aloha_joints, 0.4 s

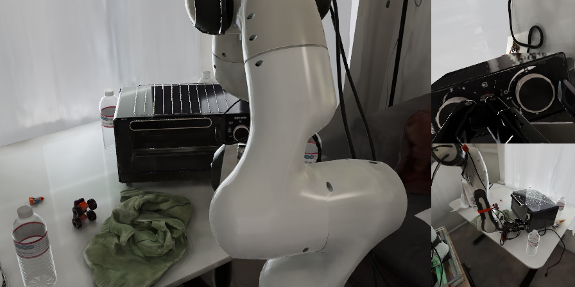R joints -8 35 -4 -139 -163 109 105, 573 -196 75, 85 -47 -23, -8 32 -94, 65. Camera -418 307 767, 80 -34 -49, -39 -92 0
[-0.139, 0.607, -0.078, -2.420, -2.843, 1.900, 1.835, 0.74]

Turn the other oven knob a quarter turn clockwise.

[-0.127, 0.610, -0.079, -2.414, -2.844, 1.921, 1.833, 0.73]
